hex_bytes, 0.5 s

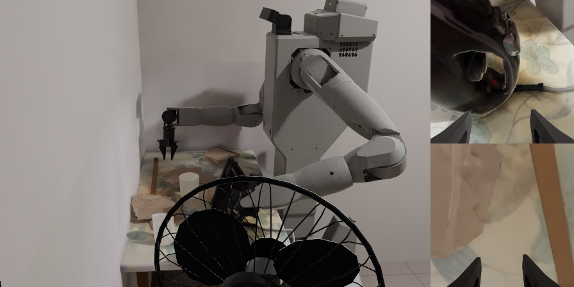R -238 830 2064, -5 98 -21, -99 -1 16, 35. L 103 733 1388, 3 46 89, 93 32 -20, 49. Camera 893, 0 34 94, 100 0 0

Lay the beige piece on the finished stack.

8B755176E79C9359FA9A4800800800800800800730
